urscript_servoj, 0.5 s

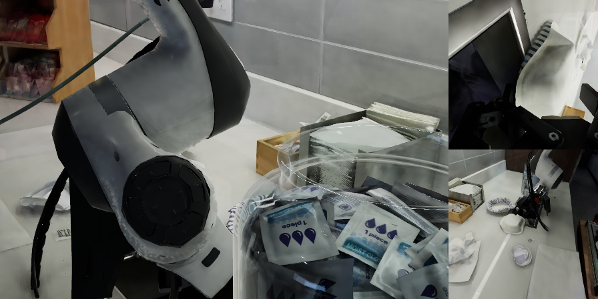R joints -18 19 7 -136 86 127 -62, 522 67 20, 35 76 -54, 22 50 84, 87. Camera 228 -569 406, 48 80 -36, 86 -52 0
servoj([-0.3154, 0.3260, 0.1183, -2.3806, 1.4963, 2.2195, -1.0850])
rq_move(2)

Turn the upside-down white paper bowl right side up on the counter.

servoj([-0.3166, 0.3239, 0.1194, -2.3850, 1.4951, 2.2123, -1.0792])
rq_move(0)
